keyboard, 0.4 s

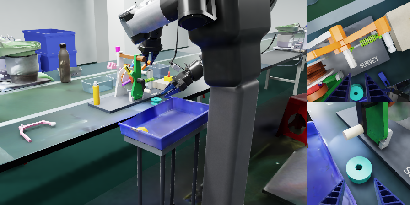R 54 428 1352, -83 50 -25, -29 0 96, 47. L -25 296 1452, -15 94 31, 91 0 42, 24. Camera 473, 0 33 94, 100 -1 0

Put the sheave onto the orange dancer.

R> a16 f10 s5 z20
